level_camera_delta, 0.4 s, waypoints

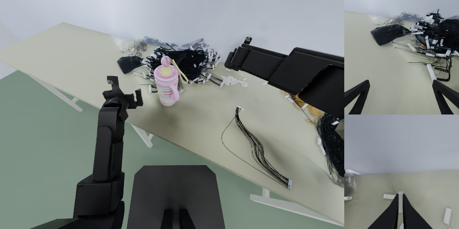R 350 396 546, 33 73 59, 87 0 -49, 6. L -196 375 339, 1 33 94, 100 -3 0, 99. Base. Camera 437, 0 86 50, 100 0 0

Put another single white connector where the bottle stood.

R501512499499501499496
